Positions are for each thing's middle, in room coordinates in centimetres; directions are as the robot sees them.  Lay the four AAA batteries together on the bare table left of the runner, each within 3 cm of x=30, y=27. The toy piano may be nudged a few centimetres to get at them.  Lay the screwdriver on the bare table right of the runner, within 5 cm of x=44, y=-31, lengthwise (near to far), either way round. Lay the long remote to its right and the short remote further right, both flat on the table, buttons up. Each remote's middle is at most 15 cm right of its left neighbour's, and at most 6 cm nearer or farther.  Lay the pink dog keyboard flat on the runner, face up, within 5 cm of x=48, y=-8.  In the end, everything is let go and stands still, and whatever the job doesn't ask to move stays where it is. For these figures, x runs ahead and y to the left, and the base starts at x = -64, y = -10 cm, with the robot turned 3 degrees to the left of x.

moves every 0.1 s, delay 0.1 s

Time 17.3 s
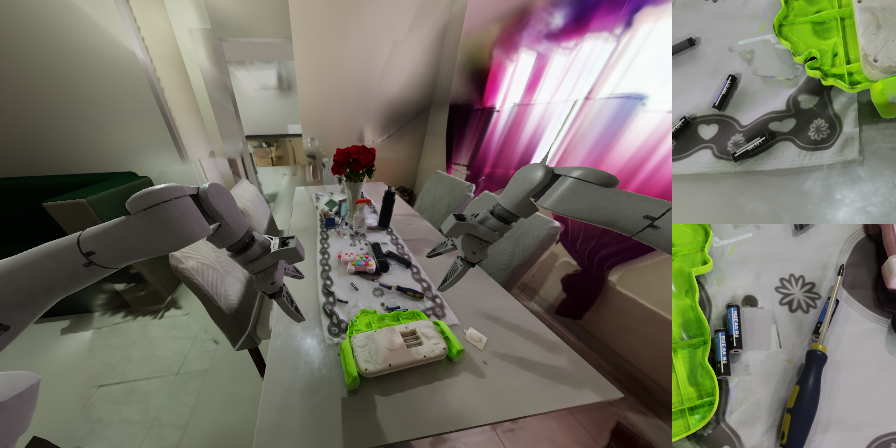C530 R577614361465592517512486598119e629554268 L474613339535592518514514402119e382540275 E500530

B521510498
B521509498
B521509498
B521509499
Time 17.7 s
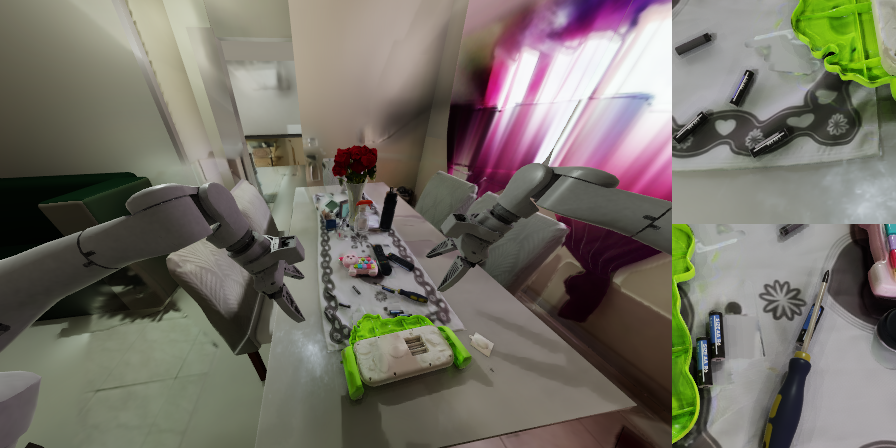C531 R576617358465592517513486598119e628556265 L472616336535592518514514402119e381543273 E500530

B521509499
B521510499
B521510498
B521510498
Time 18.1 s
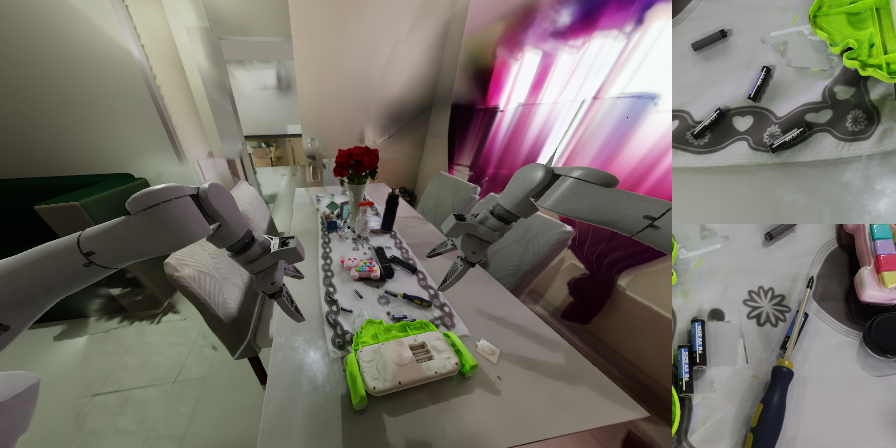C531 R577614363465592517512486598119e630554270 L474614340535592518514514402119e383541276 E500530

B521509498
B520509499
B520509499
B520509499
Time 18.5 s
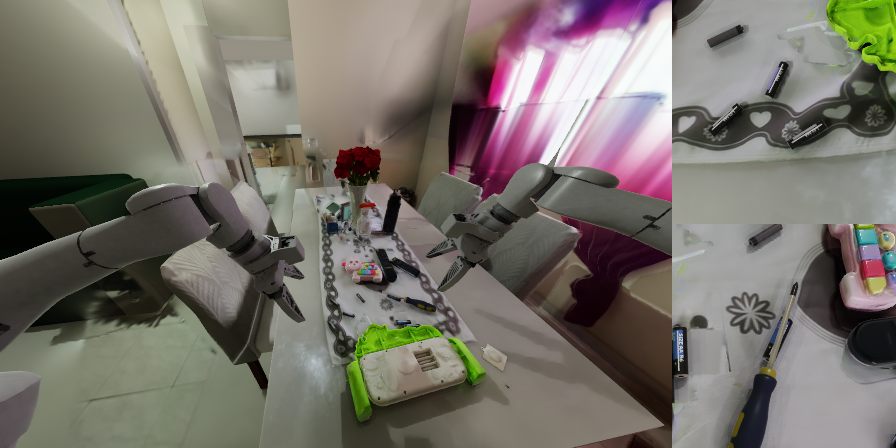C530 R575613363464592517511486598119e629553270 L472612339535592518515514402119e382539275 E500530

B521509499
B521510499
B521510498
B521510498
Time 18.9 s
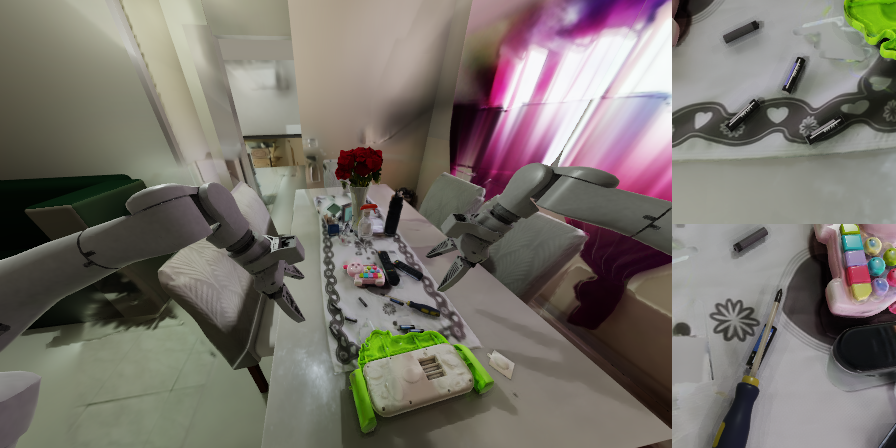C531 R577616362464592517512486598119e630556270 L474616340535592518514514402119e383543275 E500530

B521509498
B521509499
B521509499
B521509499
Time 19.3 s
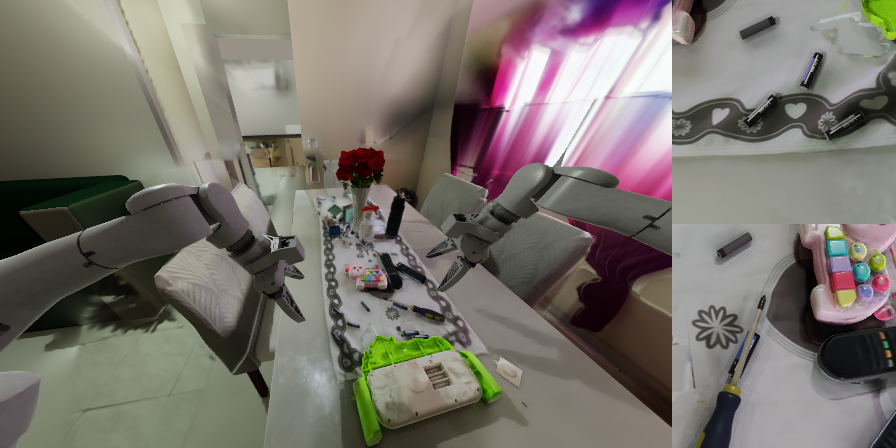C531 R577615368464592517511486598119e631555275 L474615344535592518515514402119e384541279 E500530

B516508499
B511506499
B507504499
hold
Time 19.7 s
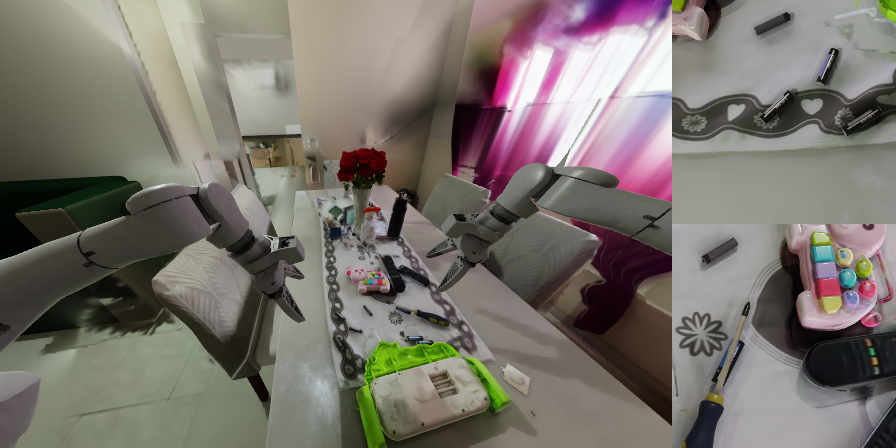C532 R577617360465592517512486598119e629557267 L473616338535592518514514402119e382543274 E500530

hold
hold
hold
E500636
E500636
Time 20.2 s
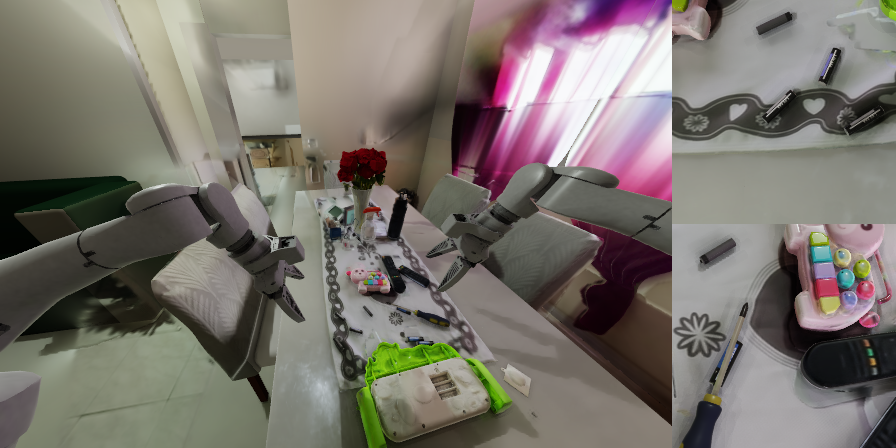C531 R575614362464592517512486598119e628554269 L472613339535592518514514402119e381540274 E500537

E500595
E500526
hold
hold
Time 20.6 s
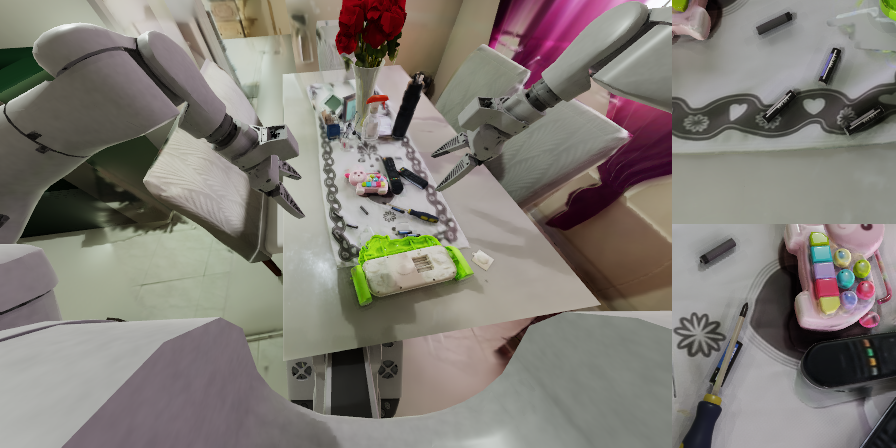C558 R575610367464592517511486598119e628550275 L472610343535592518515514402119e382537279 E500558

L504504499500505503460
L509507497501510506460
L516505499504518509460
L521506498505523511460e518477538
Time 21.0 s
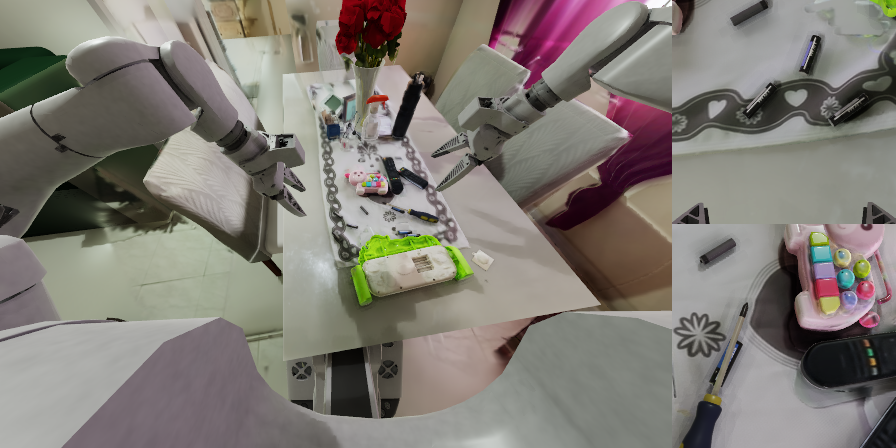C558 R575610367464592517511486598119e628550275 L474615340529595513501513401067e385534286 E500558

L526506499505527512460e525474544
L527502505507529512481
L530506501504533513500
L532512496501535514500
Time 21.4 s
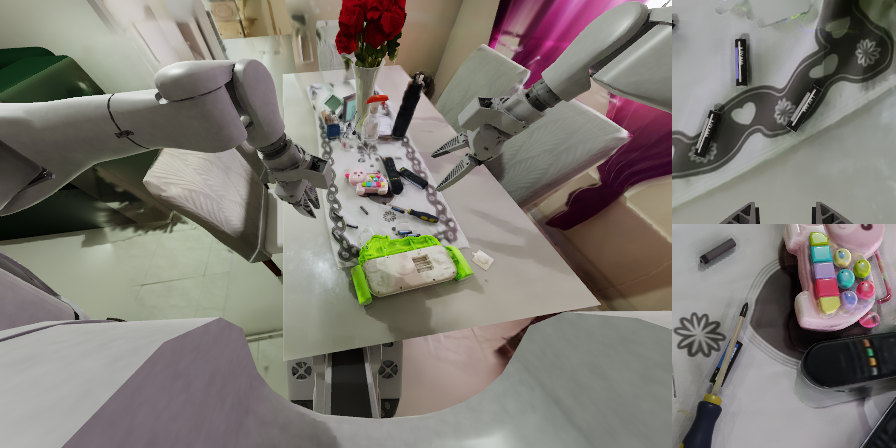C558 R575610367464592517511486598119e628550275 L483621336517598507464512407025e394528301 E500558

L530509500501532512500
L528507501501529510500
L520506498499522507500
L515504498499516505500
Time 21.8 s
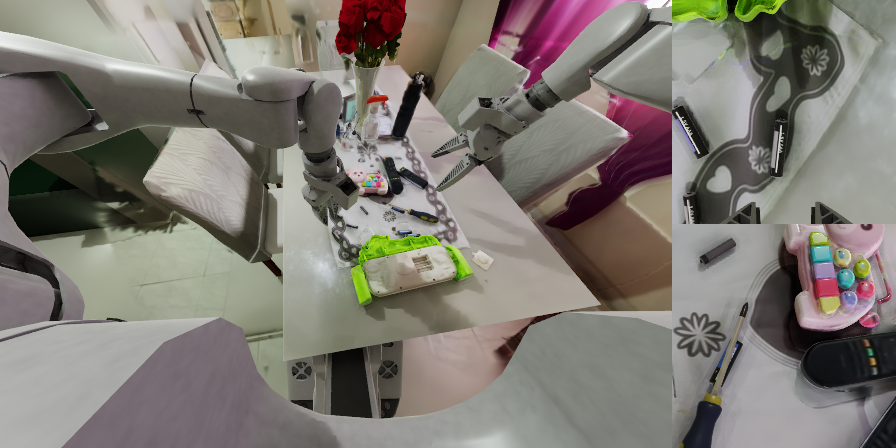C558 R575610367464592517511486598119e628550275 L493627334503600501428503430025e412518316 E500558

L507502500499508503500e518486506
L503500500e508490502
L501498503
hold
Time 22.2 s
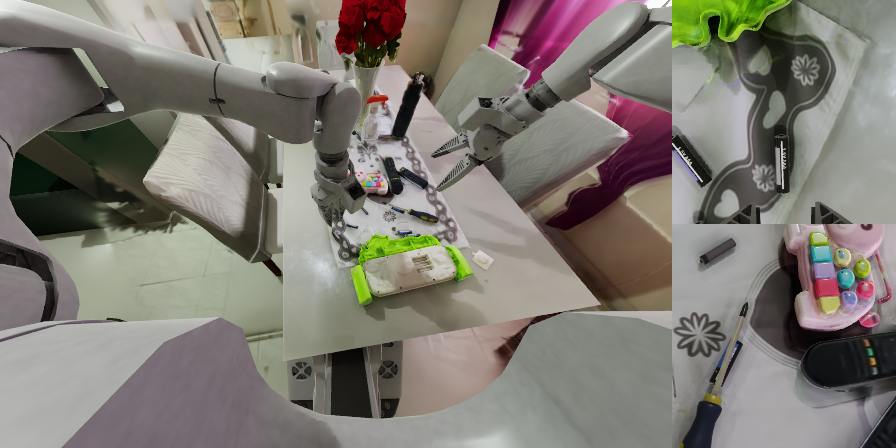C558 R575610367464592517511486598119e628550275 L496628333499600500421499438025e419514319 E500558

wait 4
L500509501500499500500
L499518502
L499530503500498500500
L499537503e511505505
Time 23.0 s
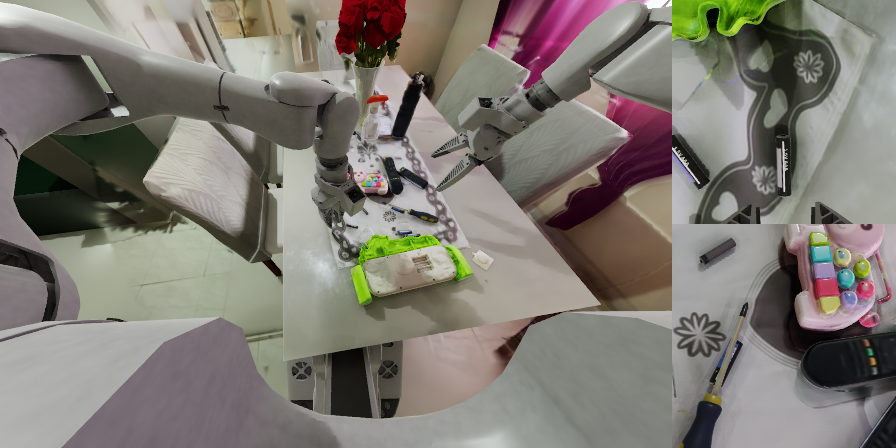C558 R575610367464592517511486598119e628550275 L495633334499600500422499437025e420516319 E500558

L499534501e514499505
L501523504
L501517502
L500515500
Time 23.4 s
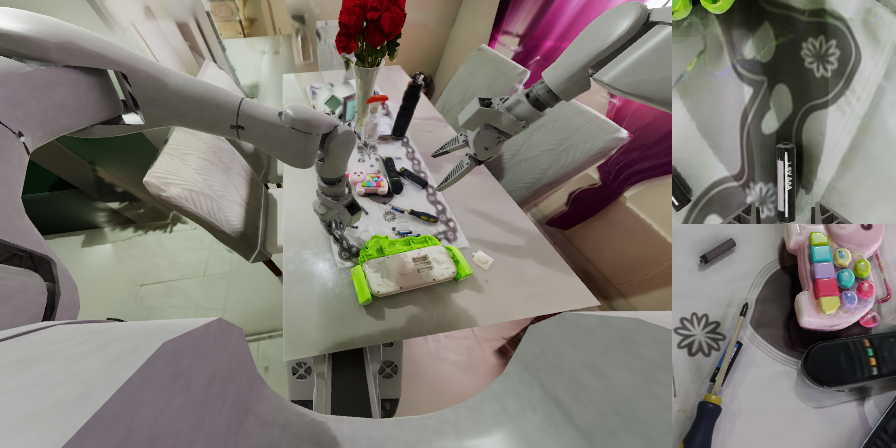C558 R575610367464592517511486598119e628550275 L495646335499600500423499436025e424518321 E500558

L501509500e508494502
L501506500e509490502
L502500504501500500483
L500499503501499500483
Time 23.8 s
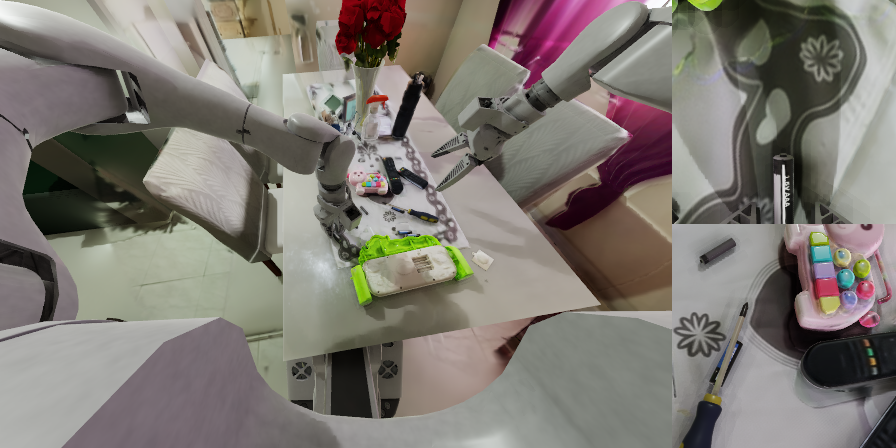C558 R575610367464592517511486598119e628550275 L495649334499600500423499436019e426517322 E500558

L500500501500499500494
hold
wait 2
L500488499
L500476499
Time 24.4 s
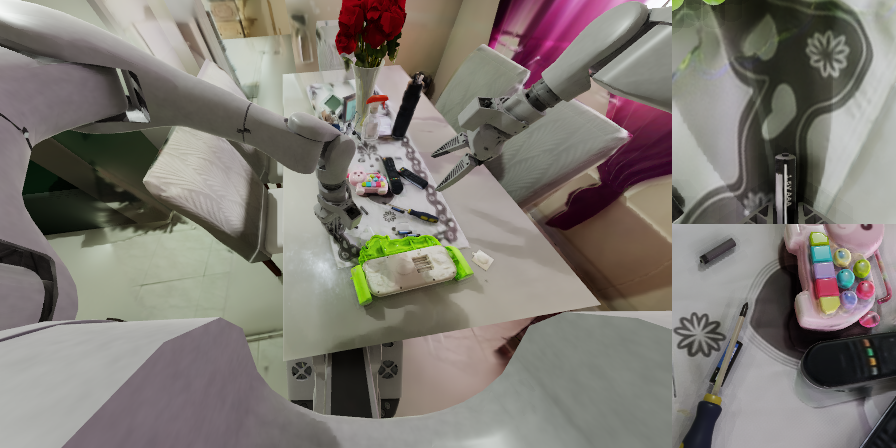C558 R575610367464592517511486598119e628550275 L495648335499600500423499436008e426516322 E500558

L500470501
L499471502e498472494
L499482502e501479496
L500492505
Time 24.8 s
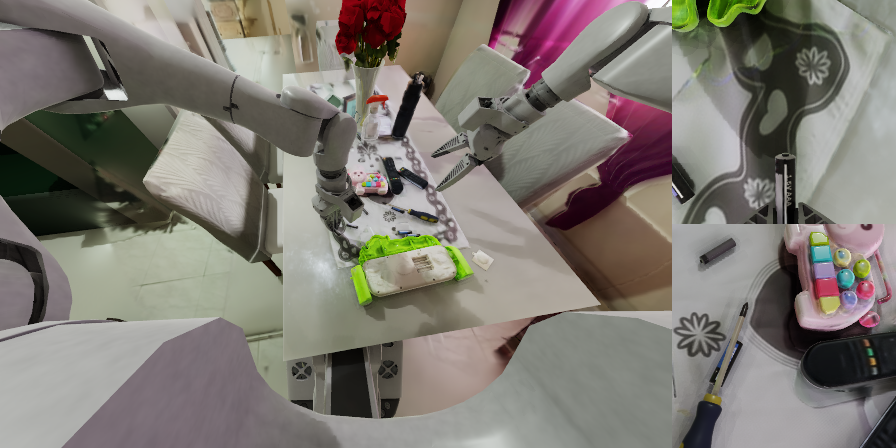C558 R575610367464592517511486598119e628550275 L495638335499600499424499435008e425509320 E500558

hold
hold
hold
L496500493500505500500
L490499486500510500500
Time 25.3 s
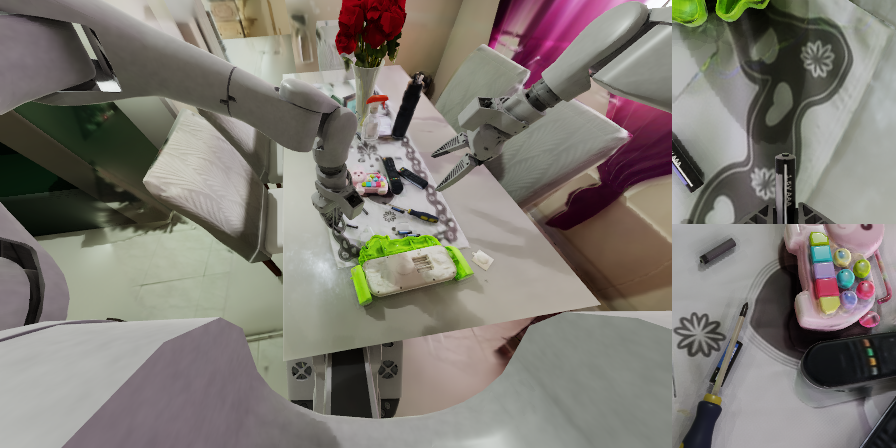C558 R575610367464592517511486598119e628550275 L494638333499600499422499437008e424507319 E500558

L482498479501517500500
L476497472501522499500e481479487
L472496465500527499500e479475483
L472492466501529499500
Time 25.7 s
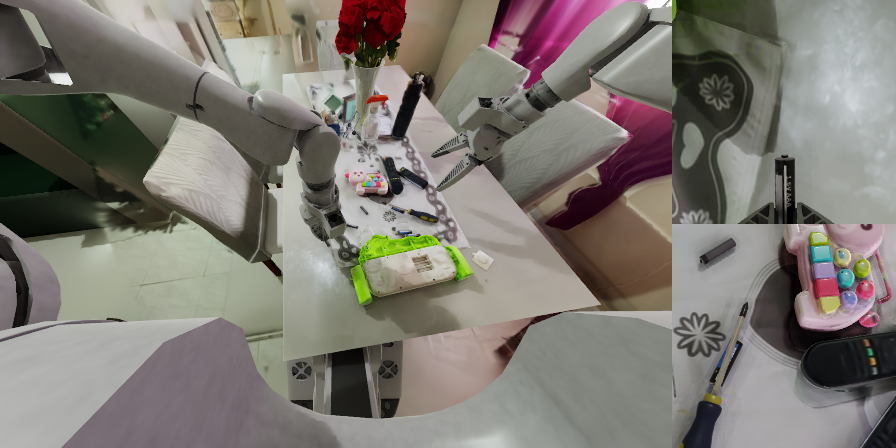C558 R575610367464592517511486598119e628550275 L486638323499600499409499459007e419503316 E500558

L477502471501524499500
L483512478501518499500
L491519488500510500500
L497521496500504500500
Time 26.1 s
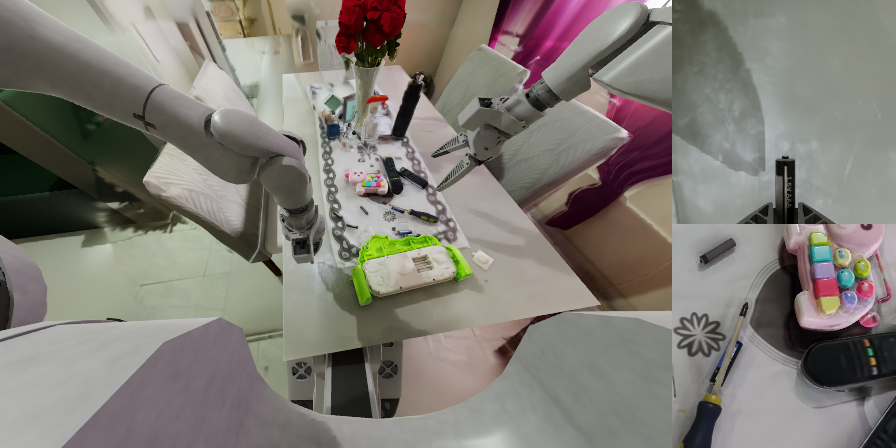C558 R575610367464592517511486598119e628550275 L478641312499600500401499488008e413500312 E500558

L499520500
L500516500
L501510501
L500506502
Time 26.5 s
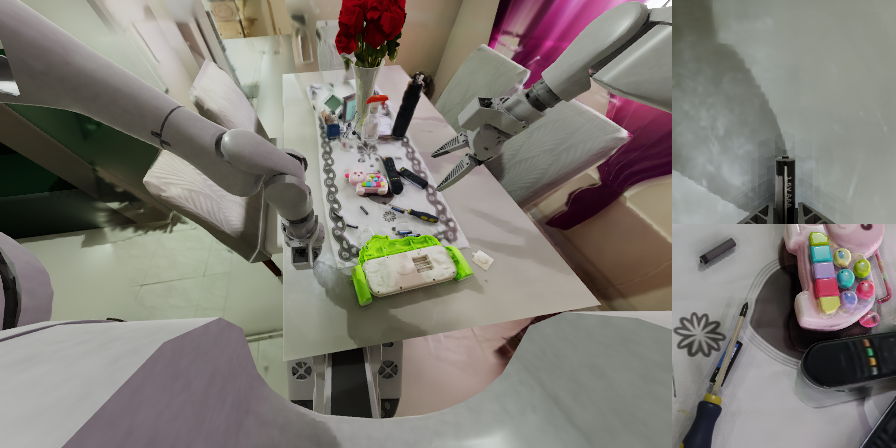C558 R575610367464592517511486598119e628550275 L477648311499600500400499490008e415504314 E500558

L500503503
L500502502
L500501502
L500501502
L500501502
L500501502
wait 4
L500500501500500500508
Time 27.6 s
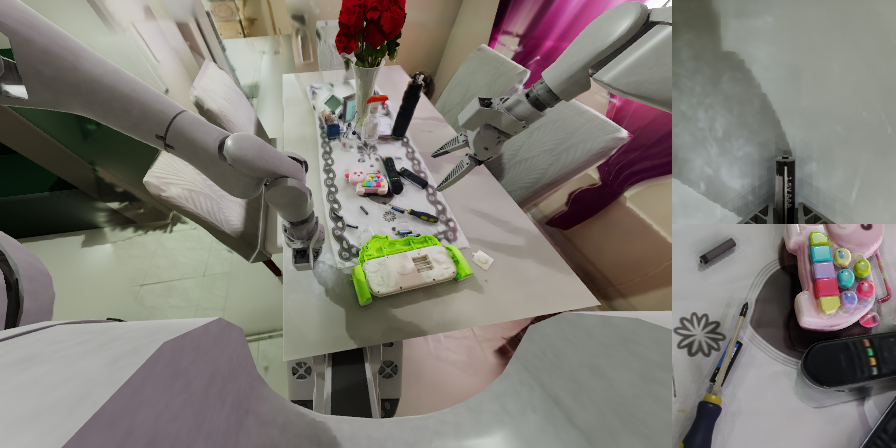C558 R575610367464592517511486598119e628550275 L477649311499600500400499490008e415504315 E500558

L500500501500500500508
L500500501500500500505
hold
hold
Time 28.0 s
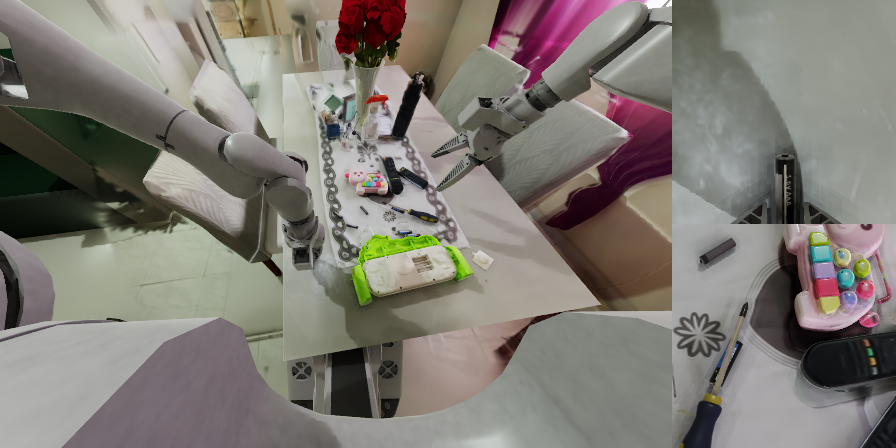C558 R575610367464592517511486598119e628550275 L477649311499600500401499490014e415504315 E500558

hold
L500491500
L500482500
L501468502500498500500
L502459505500497500500
L510464525501488500509
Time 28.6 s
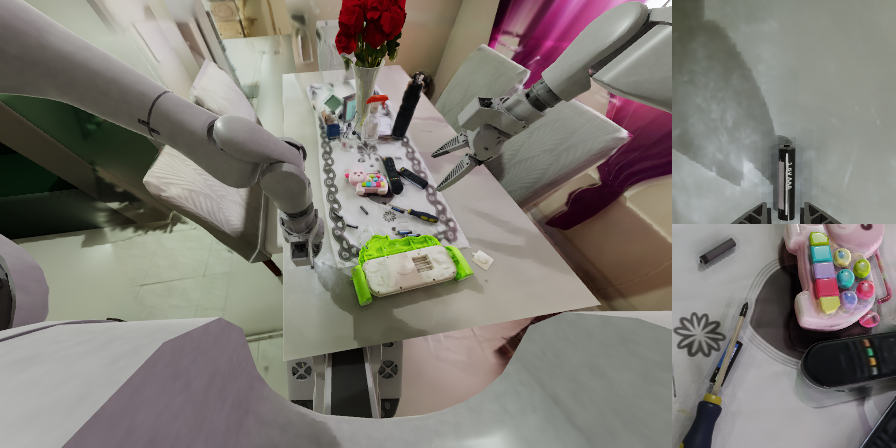C558 R575610367464592517511486598119e628550275 L478640312500600500401500488014e413500312 E500558

L518472541501480500509
L521484552501475501506
L522494552500473501500e529499514
L523498552499473501500e532502516
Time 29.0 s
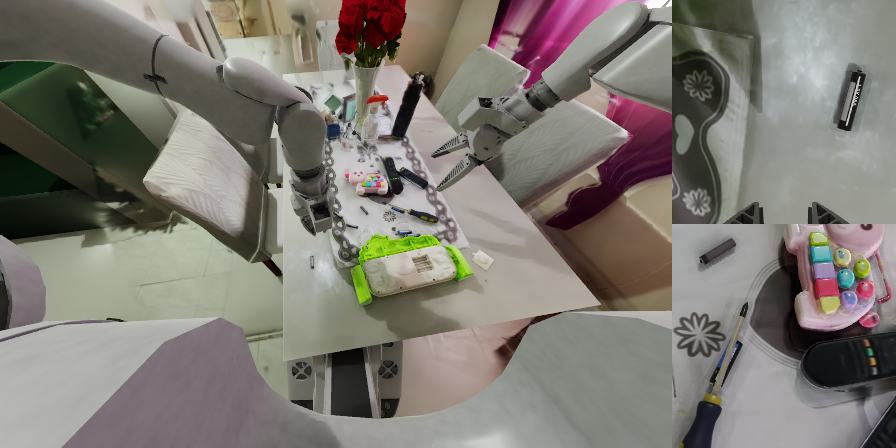C558 R575610367464592517511486598119e628550275 L486630331500600500410500456022e418496313 E500558

L525497554500473500500
L521498546500476500500
L517500538499479501500
L513500527499485501500
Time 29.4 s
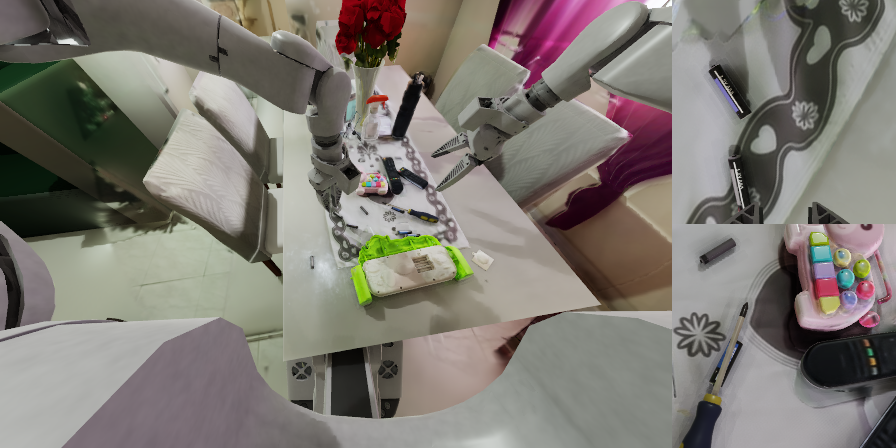C558 R575610367464592517511486598119e628550275 L494628349500600501427500431022e428498318 E500558

L510500519500489500500
L505500507499494500500e512496501
Le508494500
L501498501
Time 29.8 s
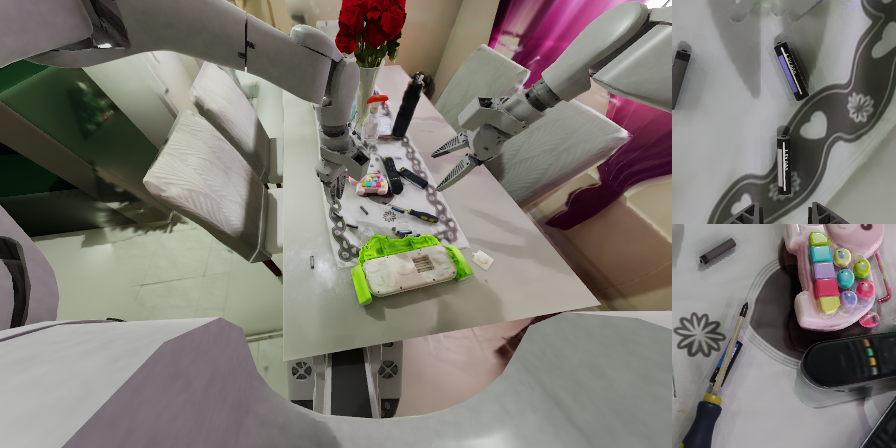C558 R575610367464592517511486598119e628550275 L497629356500600500437499422022e434499320 E500558

hold
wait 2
L499509500
L498518501
L497530500500499500500
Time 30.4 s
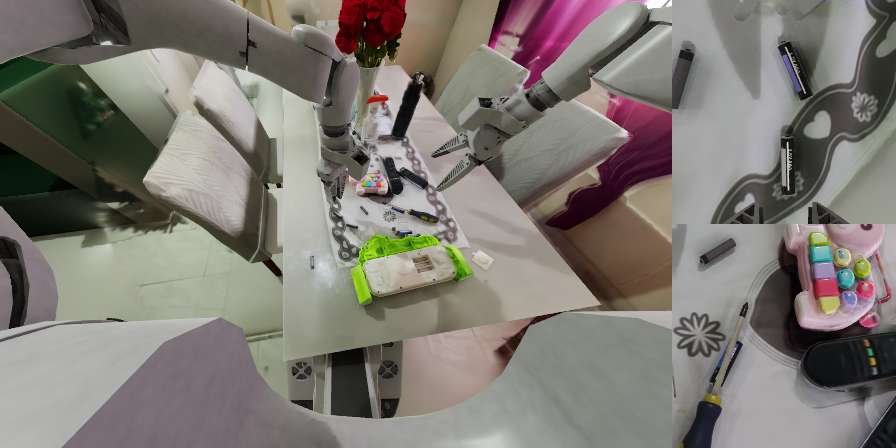C558 R575610367464592517511486598119e628550275 L497630356500600500437500422022e435500320 E500558

L497537500
L497535499
L498529499
L499522500
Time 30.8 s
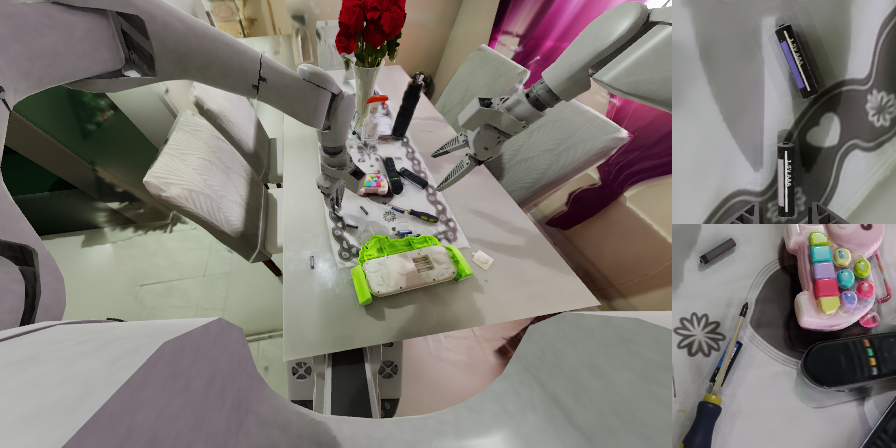C558 R575610367464592517511486598119e628550275 L496644356500600500438500421022e436507323 E500558

L500517500
L500511500
L499507500
L499504500500500501485
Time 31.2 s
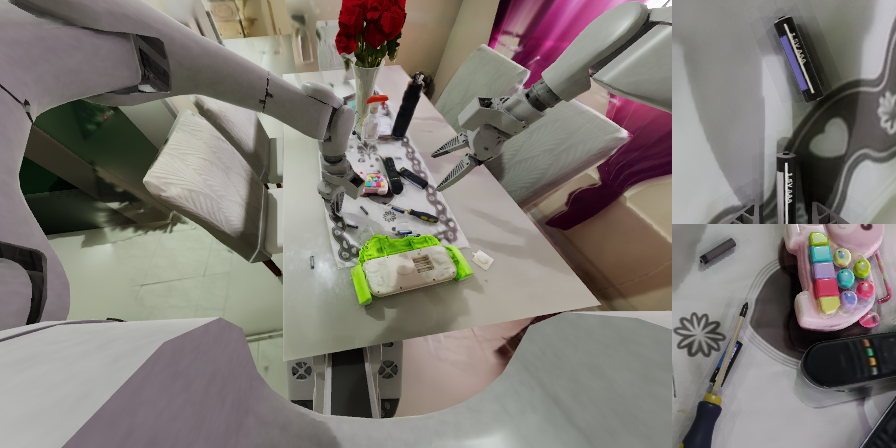C558 R575610367464592517511486598119e628550275 L496648356500600500438500421022e437510324 E500558

L499502501500500501485
L499502500500500500494
L498502500
L499502500
